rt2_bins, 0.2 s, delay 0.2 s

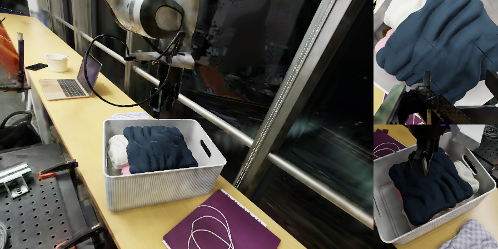R 605 40 261, -3 -3 -100, 87 49 -4, 72. Camera 292 -411 548, 60 63 -49, 78 -58 21

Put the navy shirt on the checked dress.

0 127 123 129 129 129 128 45
